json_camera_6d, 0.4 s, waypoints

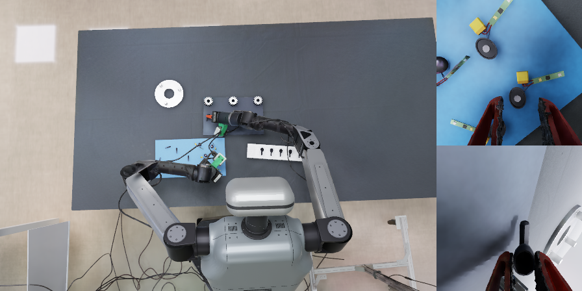R -40 -142 1483, -73 -14 67, -68 3 -74, 13. L -29 109 1448, 14 -3 99, 74 67 -9, 24. Camera 1482, 0 -13 -99
{"right": {"position": [-0.040, -0.142, 1.483], "rotation": [-0.079, 0.990, 0.114, -0.676, 0.031, -0.736], "gripper": 0.013}, "left": {"position": [-0.029, 0.109, 1.448], "rotation": [0.659, -0.744, -0.111, 0.739, 0.668, -0.086], "gripper": 0.024}}

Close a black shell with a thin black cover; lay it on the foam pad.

{"right": {"position": [-0.040, -0.141, 1.483], "rotation": [-0.079, 0.990, 0.118, -0.675, 0.034, -0.737], "gripper": 0.028}, "left": {"position": [-0.029, 0.108, 1.450], "rotation": [0.661, -0.744, -0.100, 0.739, 0.668, -0.087], "gripper": 0.025}}
